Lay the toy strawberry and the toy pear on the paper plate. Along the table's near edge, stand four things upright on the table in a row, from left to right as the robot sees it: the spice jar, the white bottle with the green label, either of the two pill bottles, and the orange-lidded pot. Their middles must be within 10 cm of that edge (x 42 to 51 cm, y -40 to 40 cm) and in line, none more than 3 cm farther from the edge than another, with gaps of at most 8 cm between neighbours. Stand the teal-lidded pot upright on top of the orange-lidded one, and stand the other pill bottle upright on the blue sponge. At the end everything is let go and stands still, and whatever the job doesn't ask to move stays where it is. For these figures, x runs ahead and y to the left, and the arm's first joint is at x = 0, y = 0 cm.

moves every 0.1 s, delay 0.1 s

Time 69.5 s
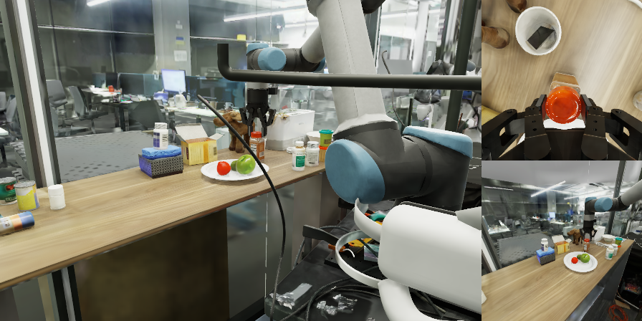C515 R517562553500600500589500455041

R500488500
R501479500
R505459491
R510447482
R508460485
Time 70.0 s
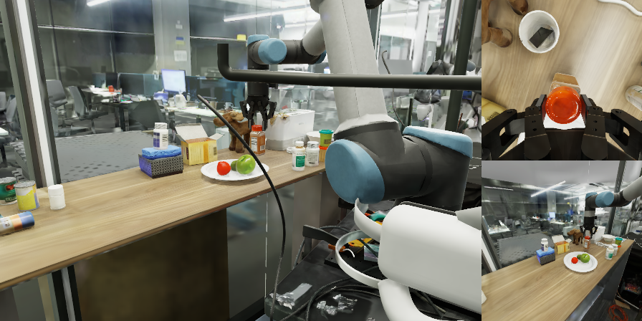C515 R519548549500600500589500455041

R504482494
hold
hold
R505500493
R516503474
R529507449
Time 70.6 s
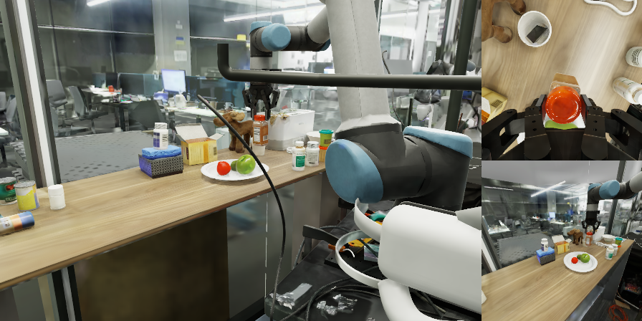C515 R523547542500600500589500455041

R537512430
R538516423
R534518429
R523514450
R511507477
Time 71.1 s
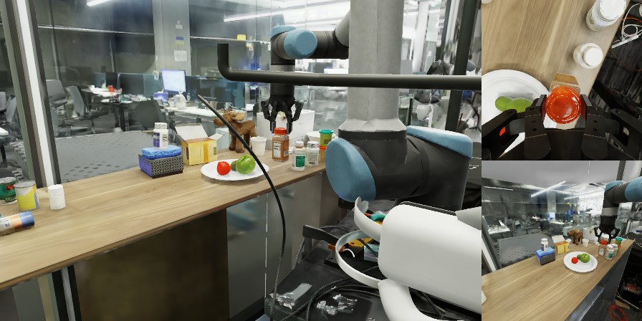C515 R537554514500600500589500455041

R503501495
hold
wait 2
R500505500
R500511500
R500517500
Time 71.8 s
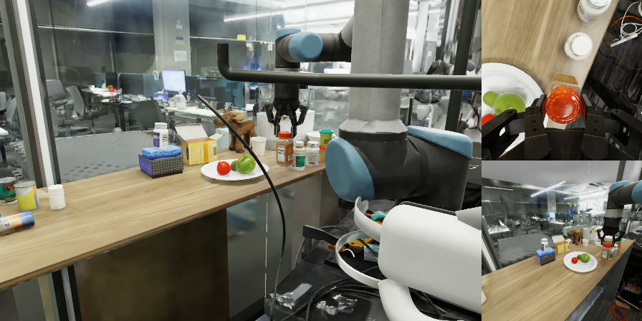C515 R538556513500600500589500455041

R500518499
R500513499
R500510499
R500508499
R500508499500500500525
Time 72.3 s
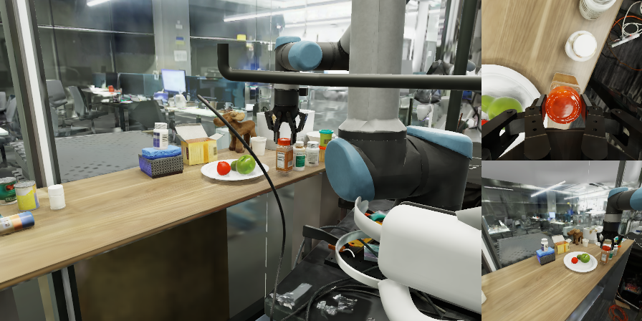C515 R538560513500600500589500455041

R500506499500500500525
R500504499500500500525
R500503499499500500517
R500491498
R500478499
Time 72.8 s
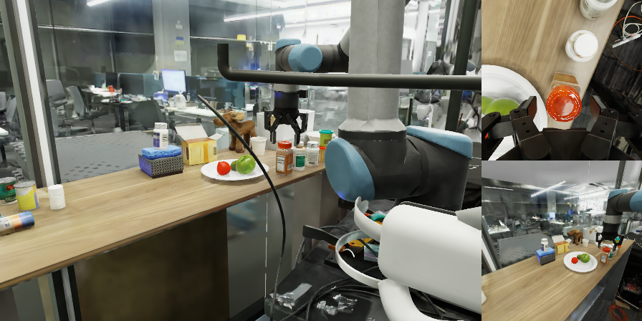C515 R538561513500600500589500455066

R500457499500500500520
R500444500500500500520
R500435500500500500517
R500434501
R500458501
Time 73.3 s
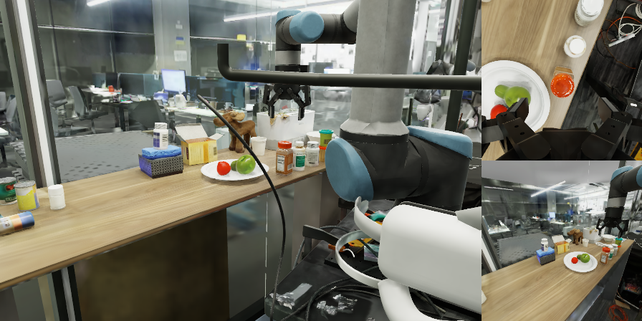C515 R538536513500600500589500455085

R500482500
hold
hold
hold
hold
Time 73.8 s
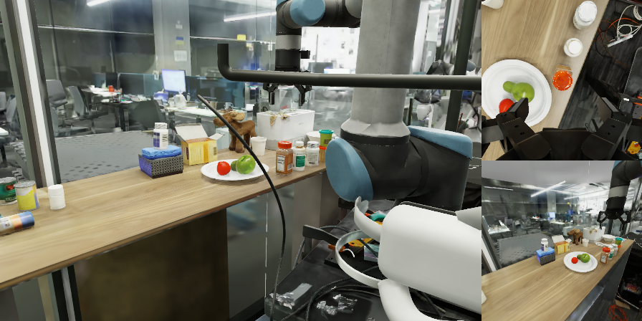C515 R538532513500600500589500455085

hold
hold
hold
hold
hold
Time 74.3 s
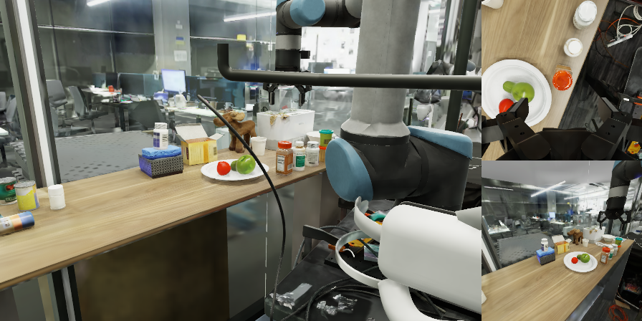C515 R538532513500600500589500455085

hold
hold
hold
hold
hold
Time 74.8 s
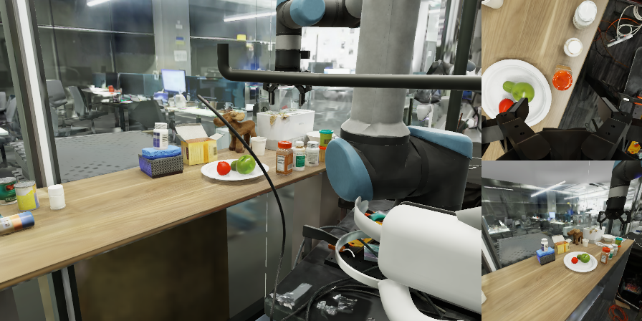C515 R538532513500600500589500455085

done
